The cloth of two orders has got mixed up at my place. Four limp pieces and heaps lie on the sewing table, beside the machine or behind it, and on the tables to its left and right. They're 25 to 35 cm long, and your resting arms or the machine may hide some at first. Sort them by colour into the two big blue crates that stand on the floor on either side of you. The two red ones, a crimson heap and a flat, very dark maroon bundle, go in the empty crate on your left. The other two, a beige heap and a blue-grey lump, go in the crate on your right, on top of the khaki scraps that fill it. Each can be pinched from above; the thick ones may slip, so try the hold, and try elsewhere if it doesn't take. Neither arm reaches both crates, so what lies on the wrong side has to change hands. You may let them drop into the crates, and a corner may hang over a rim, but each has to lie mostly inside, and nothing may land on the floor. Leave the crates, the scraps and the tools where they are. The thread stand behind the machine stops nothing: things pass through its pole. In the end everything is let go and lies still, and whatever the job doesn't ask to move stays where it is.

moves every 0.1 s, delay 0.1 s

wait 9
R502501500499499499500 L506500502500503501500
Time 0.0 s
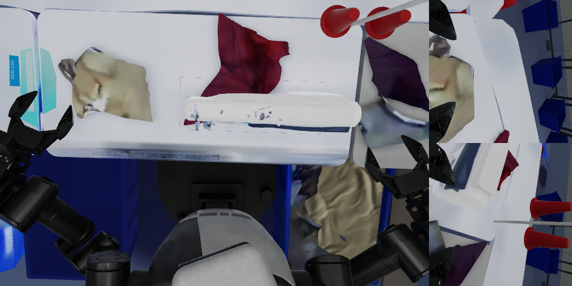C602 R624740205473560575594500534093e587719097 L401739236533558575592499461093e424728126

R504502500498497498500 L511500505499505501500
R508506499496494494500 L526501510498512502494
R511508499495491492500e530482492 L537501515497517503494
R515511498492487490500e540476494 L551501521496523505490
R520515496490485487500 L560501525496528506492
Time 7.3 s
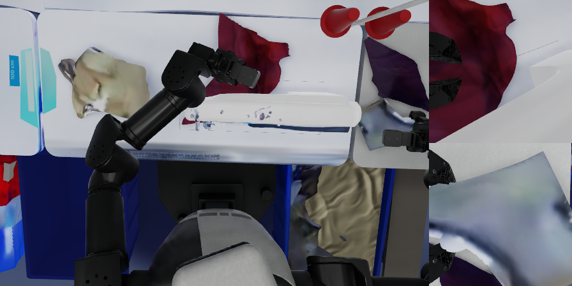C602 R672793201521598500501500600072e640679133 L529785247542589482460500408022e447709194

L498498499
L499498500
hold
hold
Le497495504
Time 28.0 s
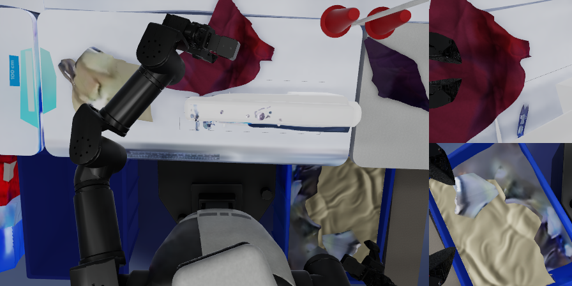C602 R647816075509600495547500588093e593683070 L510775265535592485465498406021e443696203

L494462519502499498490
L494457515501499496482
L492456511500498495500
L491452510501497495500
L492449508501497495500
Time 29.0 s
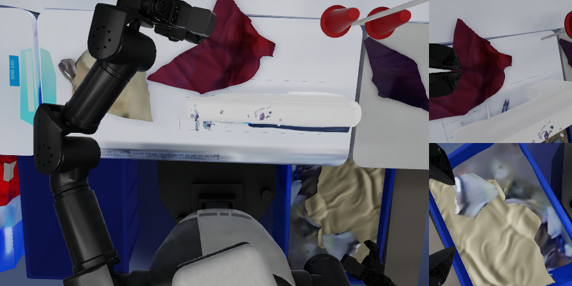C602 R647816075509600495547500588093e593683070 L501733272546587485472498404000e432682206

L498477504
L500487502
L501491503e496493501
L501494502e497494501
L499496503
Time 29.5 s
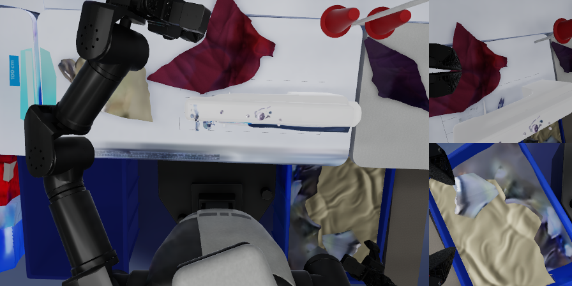C602 R647816075509600495547500588093e593683070 L500728273548587485472499404000e430679207

L500496502
L501496502
L501496502
L500497502
hold
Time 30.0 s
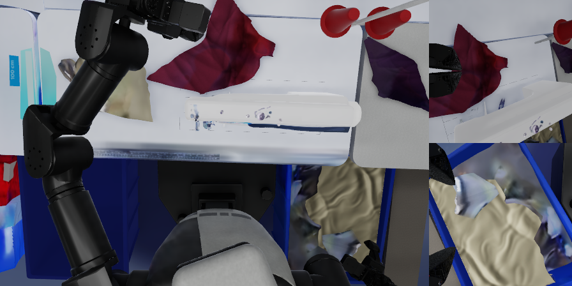C602 R647816075509600495547500588093e593683070 L500727273548587486472499404000e430679207

hold
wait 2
L502505498500499500514
L504511497501499501507
L510526492500498503515
L514537488500496505510
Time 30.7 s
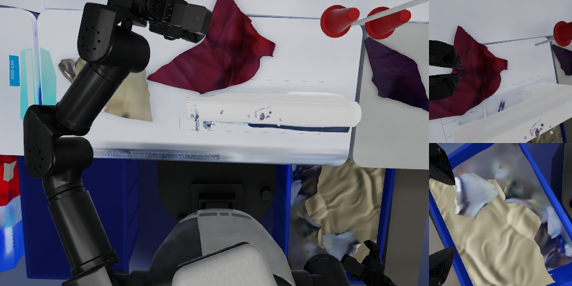C602 R647816075509600495547500588093e593683070 L502731273547588489475501403008e430681206

L521551482500496507528
L525559479501496508523
L527565477500495510535
L527565477500495510524
L527562479500498510516
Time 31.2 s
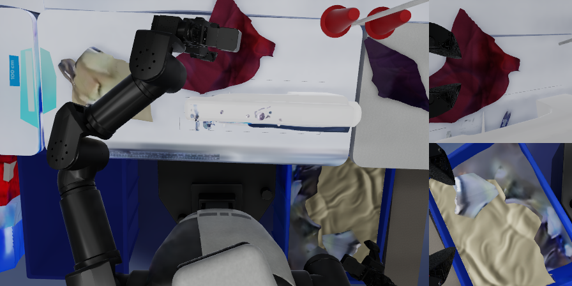C602 R647816075509600495547500588093e593683070 L513759266534594496485501401050e438690204

L524560481500500511505
L519549487500501509500
L514539489500501507500
L507531494500500504500
L506528494
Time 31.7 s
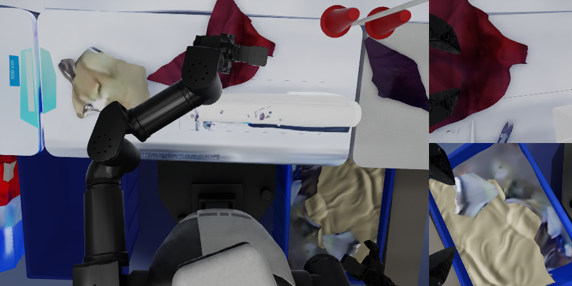C602 R647816075509600495547500588093e593683070 L522781261522598498485501401054e453697203

L502522496
L501518496
L501511497499500501460
L501506497499500501460
L501503496499500500460
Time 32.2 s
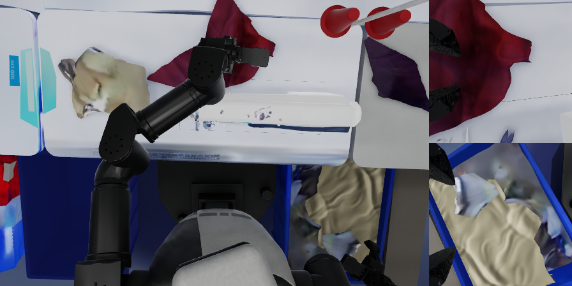C602 R647816075509600495547500588093e593683070 L523787261521598498485501401028e457699201

L499504495499500500472
L499503496499500500477
L499503496499500500478
L500502496499500500478
L500502497499500500480
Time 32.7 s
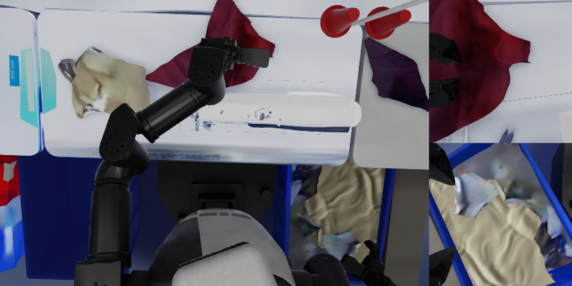C602 R647816075509600495547500588093e593683070 L522788261521598498485501401019e457699201

L500501497499500500482
L500501497499500500482
L500501498499500500482
L500501498
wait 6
L500501499500500500540
L500501499500500500540
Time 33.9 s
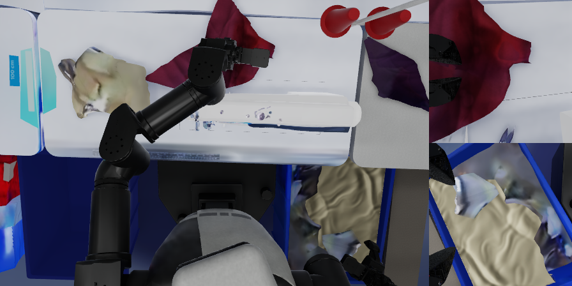C602 R647816075509600495547500588093e593683070 L522788260521598497486500401023e457700201

L500501501500501500536
L499500506502500501518
L497499507503499501506
L497498508
L497499506
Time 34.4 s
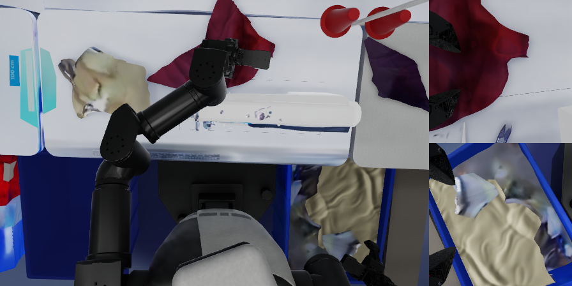C602 R647816075509600495547500588093e593683070 L523788259521598496485499401059e457700201

L498499504
L498499503
L498498503500498499500
L498496503500497497500
L497494504500494494500
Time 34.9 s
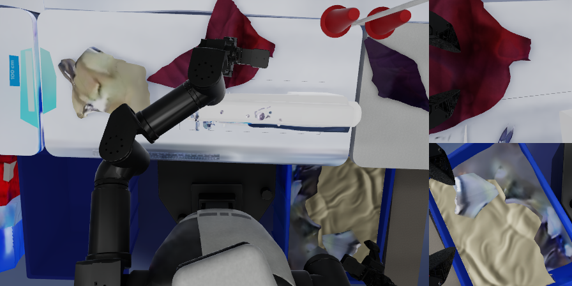C602 R647816075509600495547500588093e593683070 L521788261522598498487501401059e455701200

L498492502500492491500
L496487504501488487500
L494484505501485484500
L492484506500484483500
L493485506500484482500
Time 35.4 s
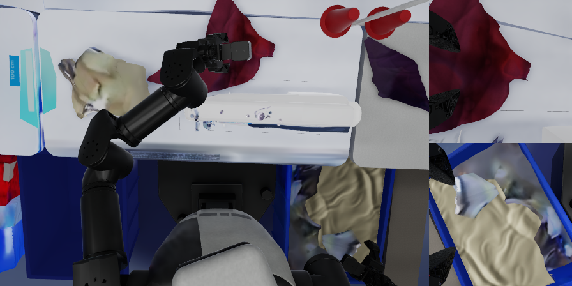C602 R647816075509600495547500588093e593683070 L517782265542591507511503401059e443706196

L494488506500487485500
L495492504500489489500
L497493504500488494500
L498494502499487497500
L499493504500483498500
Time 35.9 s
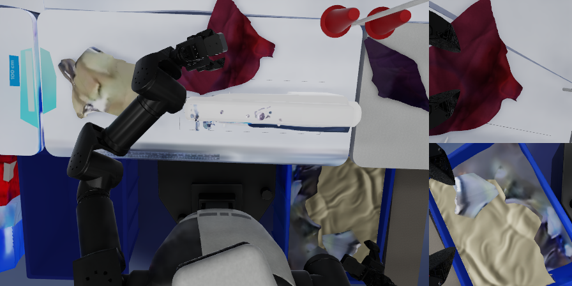C602 R647816075509600495547500588093e593683070 L512779268550584520536501407059e438713188

L498494506500479498500
L497495506499477498500
L496495507499475498500
L495495508499474498500
L495497508499474498500e533511488
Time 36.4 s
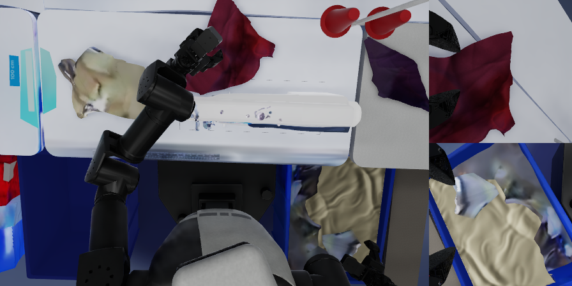C602 R647816075509600495547500588093e593683070 L506778273535585539572502431059e447719182

L495497508499476497500e533507490
L494497508499478497500
L496499506499482498500
L497499505500485498500
L497498506500490498500
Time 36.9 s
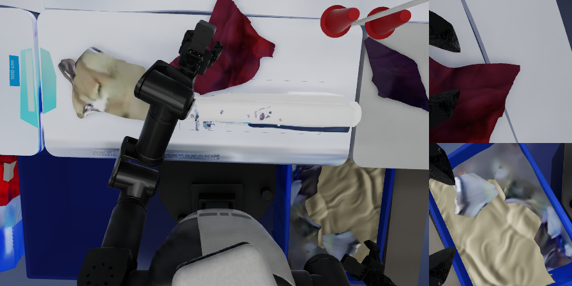C602 R647816075509600495547500588093e593683070 L501779277519585549593502462059e458722179

L499498504500494498500
L501497503
L503497502
L504497501
L504497501
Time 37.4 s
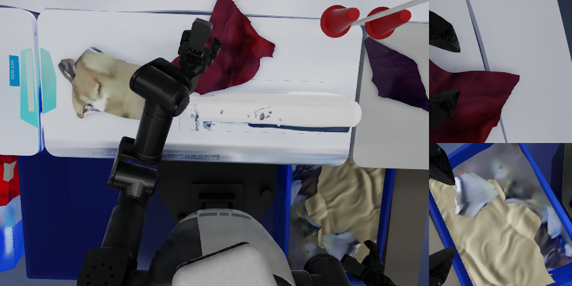C602 R647816075509600495547500588093e593683070 L500779278517585550595501467059e457722179

L504497501
L503497501
L502498501
L501499501
L501499500
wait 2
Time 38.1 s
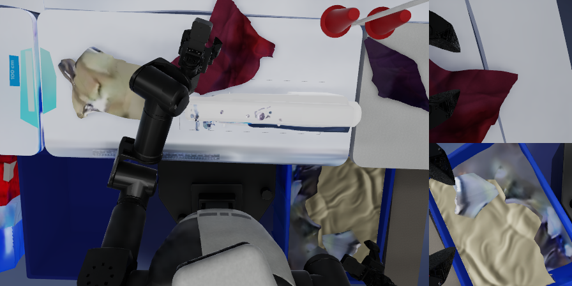C602 R647816075509600495547500588093e593683070 L501778278517585550595500467059e457721180

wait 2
L501505502
L501510504499500501500
L500517505497500502500
L501520508497499501500e495490515
L502517507e493490514
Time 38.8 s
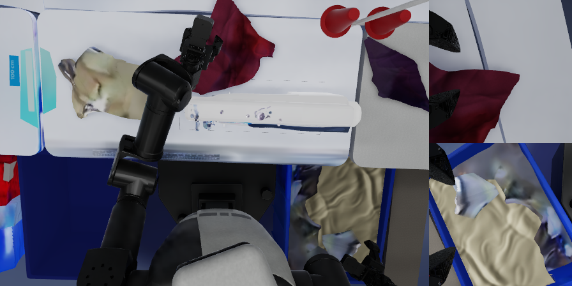C602 R647816075509600495547500588093e593683070 L503783280518586548595498468059e457720182

L496515505498499503500
L497508502499500502460
L497505500499500502460
L494506498499500502460
L491507497499499503466
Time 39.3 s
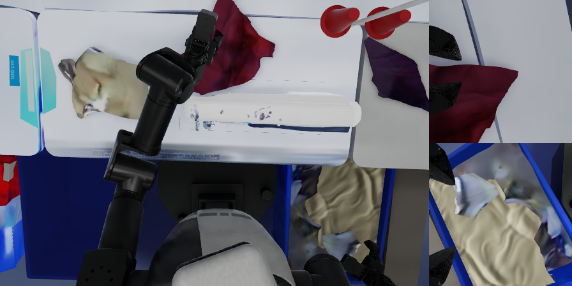C602 R647816075509600495547500588093e593683070 L505785282518586548595498468022e457717185

L489508497499499503478
L488508498499499503489
L490508497
L493507496
L495506496
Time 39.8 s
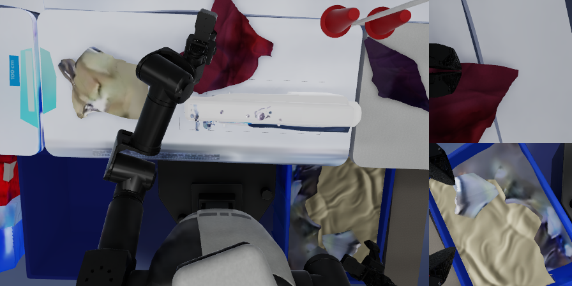C602 R647816075509600495547500588093e593683070 L503785283517586548595499468000e457717186

L495506496
L496505497
L496505497
L497505497
L497505497
L497505497
L497505497
L497505497
L497505497
L497504497
L497504497
L497504497
L497504497
L497501497499501500514
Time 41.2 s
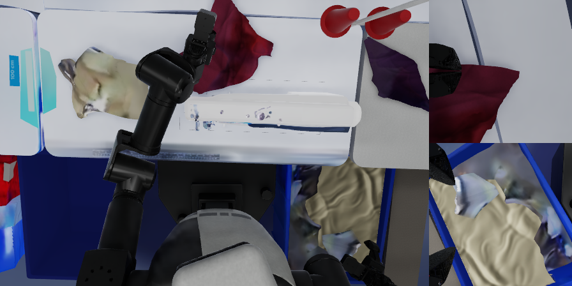C602 R647816075509600495547500588093e593683070 L503786283516586548595499468000e455717186

L496497498498501499514
L496496499496503495540
L498496500496505491537e474489513
L496497501495506490527e469485515
L492500503495507491511
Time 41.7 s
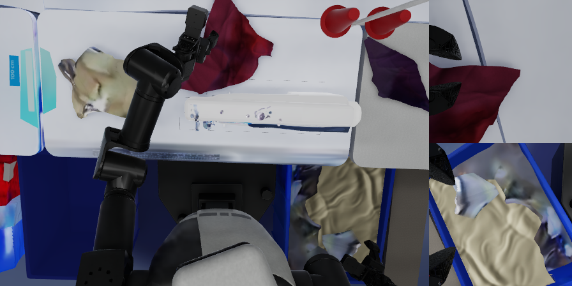C602 R647816075509600495547500588093e593683070 L502784282529587540592486463042e450714189

L493500503497504495500
L496499504
L505496503
L505495502
L505495502
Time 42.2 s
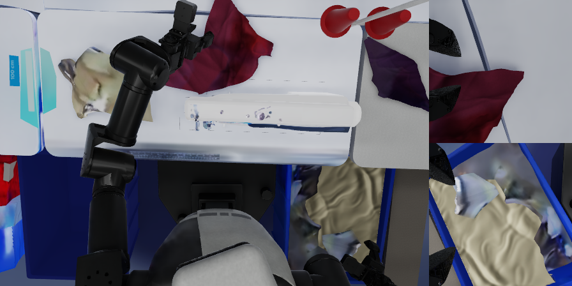C602 R647816075509600495547500588093e593683070 L499786282533587536590482461045e445711192

L505495503
L503497502
L502498501
hold
hold
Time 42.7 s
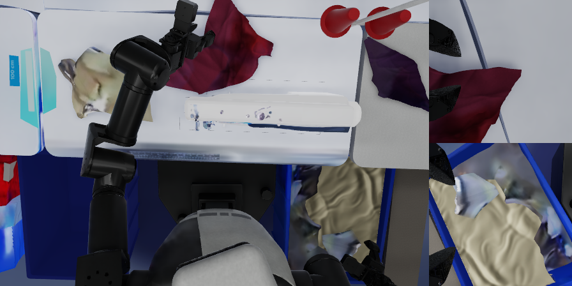C602 R647816075509600495547500588093e593683070 L500785283534587537590482460045e445711192

hold
hold
hold
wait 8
L501504500
L501507501
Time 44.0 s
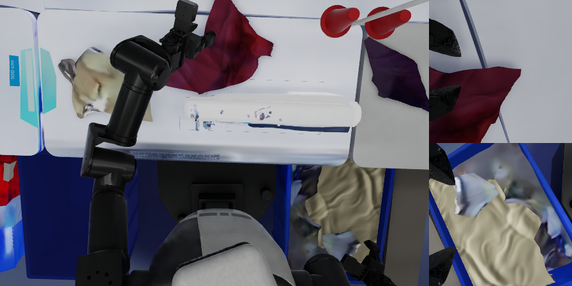C602 R647816075509600495547500588093e593683070 L500785283535586537590481460045e445711192

L500510500
L499510500
L498508499500500501460
L498506497499500501460e496498501
L496507495499500502463e496498501
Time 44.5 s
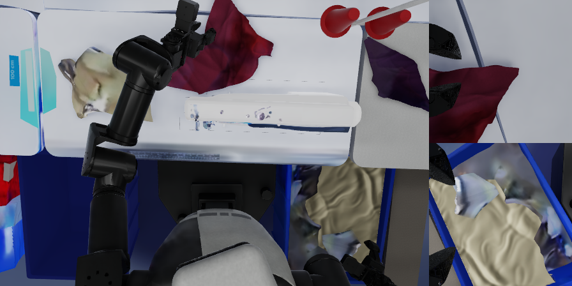C602 R647816075509600495547500588093e593683070 L502786284536585538589480460026e445710192

L493508496499500502474
L493507496499500502475
L492507496498500502475
L493507496
L493506497
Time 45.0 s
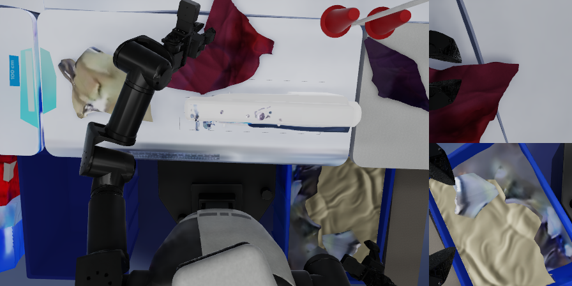C602 R647816075509600495547500588093e593683070 L502786284537585538589480459025e444710193

L493506497
L493506497
L493506497
L493506497
L493506497
L493506497
L493506497
L493506497
L493506497
L493506497
L493506497
L493506497
L493505497
L493504497
L493503497
L494504497
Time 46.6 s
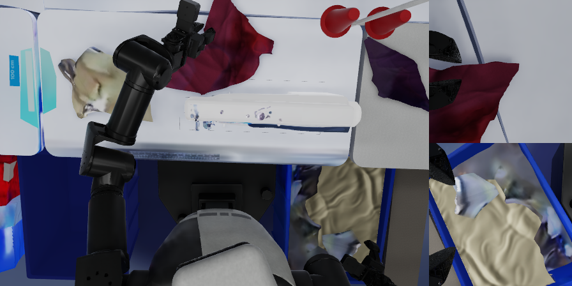C602 R647816075509600495547500588093e593683070 L502786284536585537589480459024e444710193

L494504498
L494504498
L494504498
L494504498
L494504498
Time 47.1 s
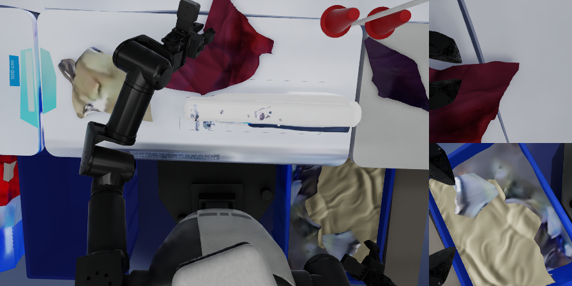C602 R647816075509600495547500588093e593683070 L502786284536586537589480459024e444710193

L495504498
L495504498
L495504498
L495504498
L495504498
L495504498
L495504498
L495503498
L495502498
L495501498
L495501499
L496502499
L496502500
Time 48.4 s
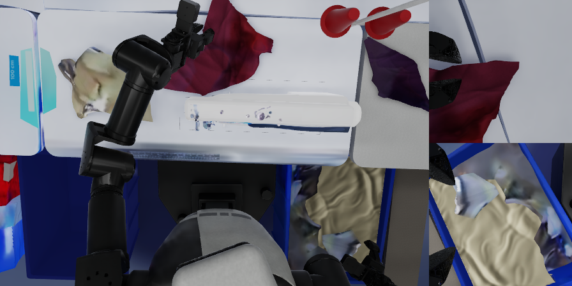C602 R647816075509600495547500588093e593683070 L501786283535586537589481459023e444710193

L496502500
L496502500
L496502500
L497501500
L497501500
L497502500
L497501500
L497501500
L497501500
L497501500
L498501500
L498501500
L498501500
L498500500
L498499500
L498498500
L499497500
L499498501
L500498501
L500498501
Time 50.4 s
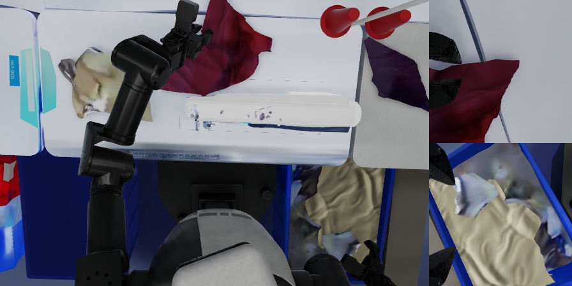C602 R647816075509600495547500588093e593683070 L500786283535586536590481460022e444710193

L501499501
L501499501
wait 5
L501499501501500500520
L500499501501500500520
L500499501500500500518
L504499499500500499507
L505499499
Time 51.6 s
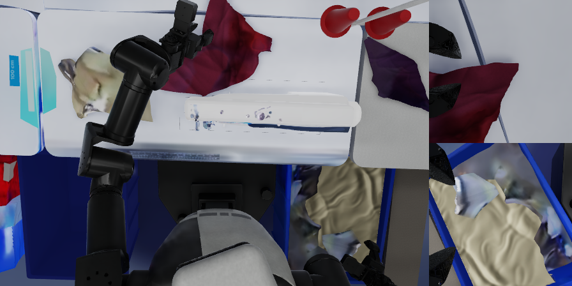C602 R647816075509600495547500588093e593683070 L499786283533586538590483460040e444710193

L504499499
L504499499
L503499499
L499500500500497500500
L492501502500494500500
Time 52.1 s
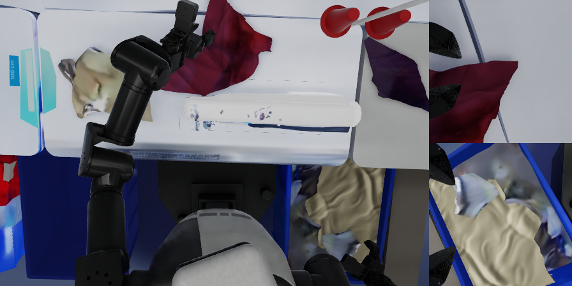C602 R647816075509600495547500588093e593683070 L500785283534586538590482461040e444710192

L493501502500496500500
L494501502
L495501502500499501460
L496501502500499501460e495496503
L495501502500499501469e495496503
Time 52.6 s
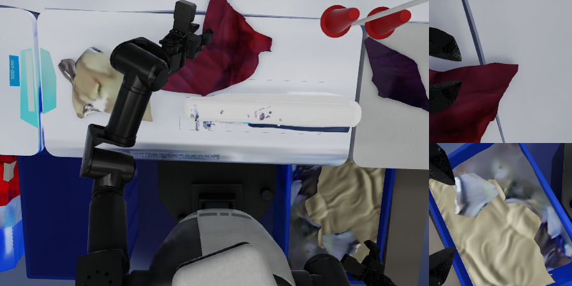C602 R647816075509600495547500588093e593683070 L501785283534586538591480464021e444711191

L491502502500500502479
L492502502500499502479
L494501502500499502479
L496501501
L498501500
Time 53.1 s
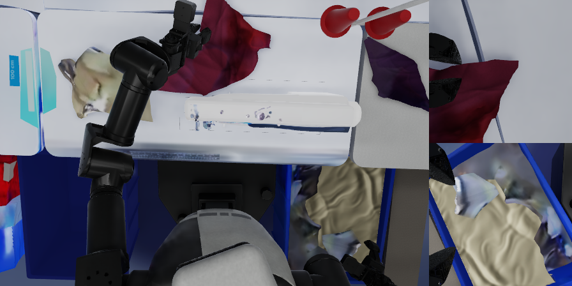C602 R647816075509600495547500588093e593683070 L499786284533586539592482464020e443710192

hold
hold
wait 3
L500500500500500500532
L500500500500500500532
L500500500500500499528
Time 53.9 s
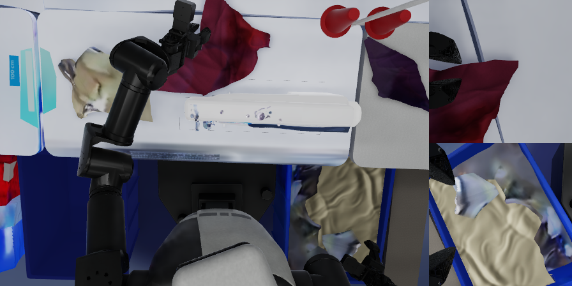C602 R647816075509600495547500588093e593683070 L497786284531587539592483465040e443710192

L506499498500501498512
L507499497
L506500498
L504500498
L504499499
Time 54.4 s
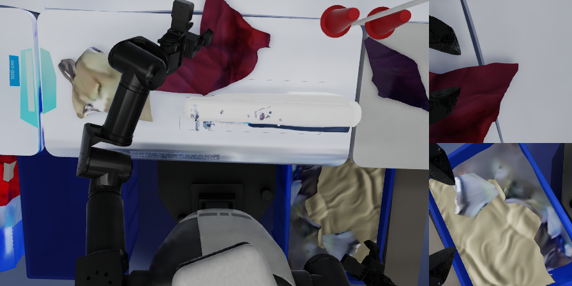C602 R647816075509600495547500588093e593683070 L497786284531586539592483465051e442710192

L504499499
L503499499500500498500
L502500499500500496500
L499500499500499492500
L495500500500499490500
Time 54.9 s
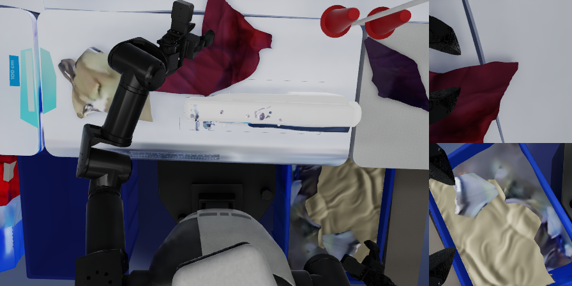C602 R647816075509600495547500588093e593683070 L499786283537584539591476465051e440711191

L493500500499499486500
L491500500499498483500
L488503500499497483500
L486505499499497484500
L486506499499498487500
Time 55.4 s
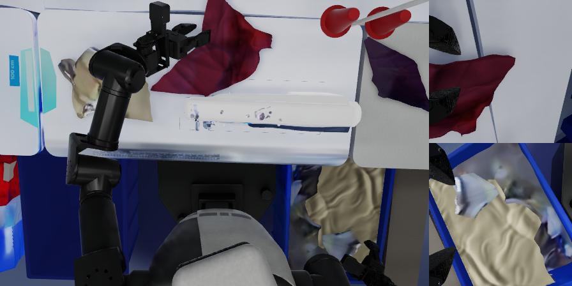C602 R647816075509600495547500588093e593683070 L499784283562568538578448466051e434713187

L487506499499498490500
L488507500499498494500
L489507499499498497500
L490508499
L490508500
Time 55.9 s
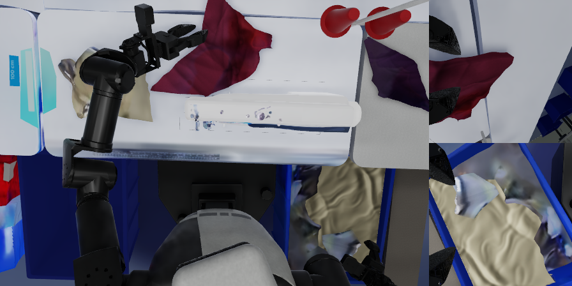C602 R647816075509600495547500588093e593683070 L498784283571559539571437467051e431713186

L491507500
L491507500499499503500
L491507500499499503500
L492506500
L492506500
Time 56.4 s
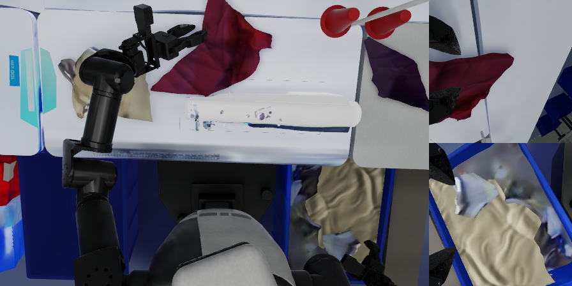C602 R647816075509600495547500588093e593683070 L498784283571559539571437467051e431713186

L492506500
L492506500
L492506500
L492506500
L493506500
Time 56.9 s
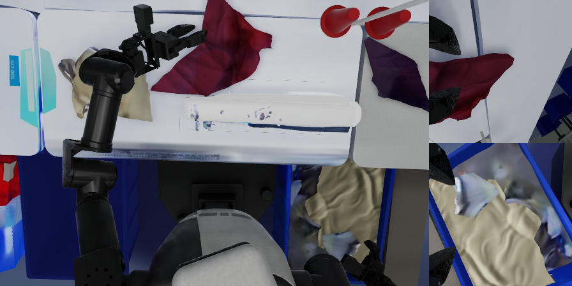C602 R647816075509600495547500588093e593683070 L498784283571559539571437468051e431713186

L493506500
L493506500
L493506500
L493506500
L493506500
L493506500
L493504499500502504500
L493502498501504505500
L494497496503509507500
L496493495504513510500
L499485494506518512500
L502478495508522513500
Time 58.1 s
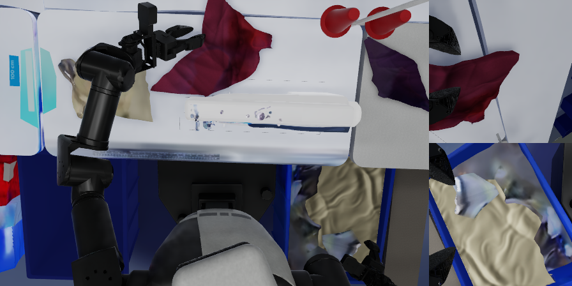C602 R647816075509600495547500588093e593683070 L496783278569567528570448451051e429708189

L504477497509522514500
L505480496508522513500
L506485495506519510500
L504489498506515509500
L503493498506516509500
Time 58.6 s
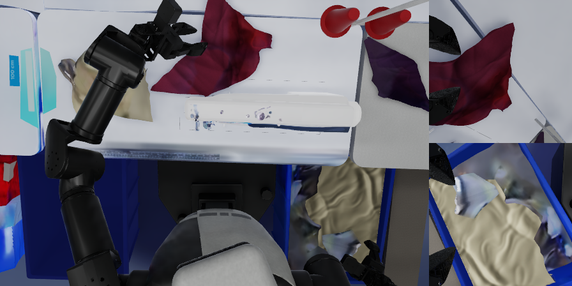C602 R647816075509600495547500588093e593683070 L499776274561578513556468424051e429699197

L504493498506519509500
L505493498507523511500
L507494497508525512500
L508495496508526512500e514487512
L508496495507527513500e515489511
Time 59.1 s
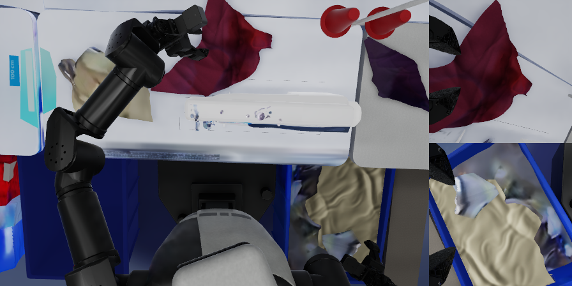C602 R647816075509600495547500588093e593683070 L501775271547588499525486404051e433692202

L511497493507527512500
L510497494507527512500
L508498494507527513500
L509497495508527513500
L509498494507526512500
